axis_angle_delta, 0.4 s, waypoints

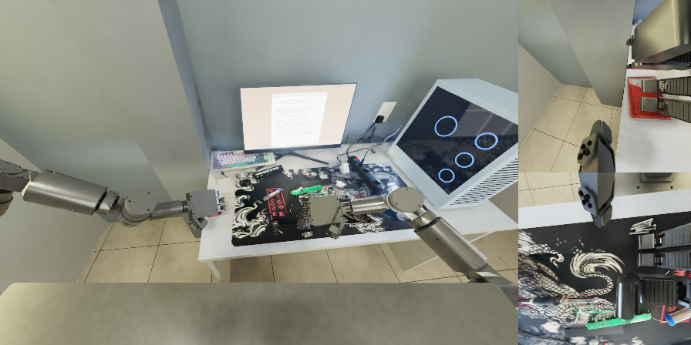R 388 -244 37, 4 -28 -96, -59 -78 21, 59, tips -61 -58 142, -74 -124 140, -51 -144 139, -5 -90 65. L 450 231 36, 12 57 -82, 82 -51 -24, 67, tips -60 74 136, -70 147 128, -48 174 130, -11 105 32. Base. Camera 57 -1 695, 69 -1 -72, 0 -100 1

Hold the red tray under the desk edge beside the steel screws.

right position: 0.0 0.0 0.0; rotation: 0.80 0.57 0.19 0.1; gripper: 6.1; thumb: 0.0 0.0 0.0; index: 0.0 0.0 0.0; middle: 0.0 0.0 0.0; ring: 0.0 0.0 0.0
left position: -2.1 -0.7 0.0; rotation: 0.53 -0.19 0.83 0.3; gripper: 7.0; thumb: 0.0 0.0 0.0; index: 0.0 -0.1 0.0; middle: 0.0 0.0 0.0; ring: 0.0 0.0 0.0
base: 0.0 0.0 0.0
